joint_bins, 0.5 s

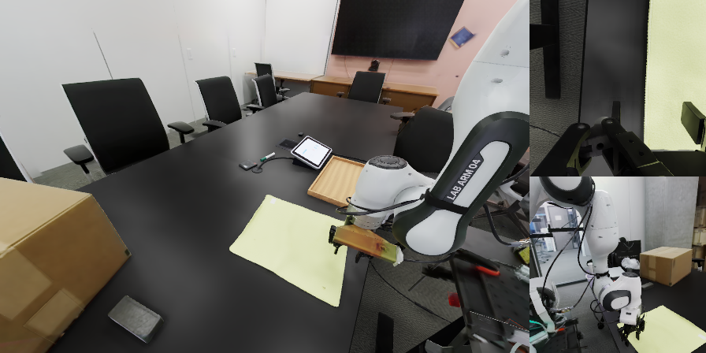R joints -3 36 1 -140 -4 176 86, 447 -5 27, -2 1 -100, 99 12 -2, 55. Camera 492 440 574, 42 -70 -57, -85 -53 2

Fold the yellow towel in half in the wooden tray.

128 128 128 128 129 128 127 171
